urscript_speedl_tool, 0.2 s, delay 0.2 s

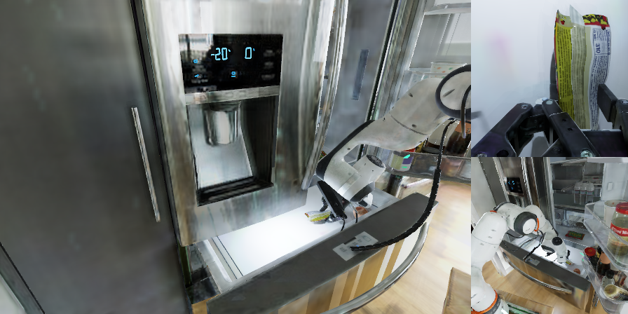R 377 661 787, -24 92 32, -20 -36 91, 45. Camera 747, -1 43 90, 100 2 0

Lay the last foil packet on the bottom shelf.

speedl(in_tool([0.001, 0.004, -0.002, -0.02, 0.02, 0.03]), a=5)
rq_move(241)
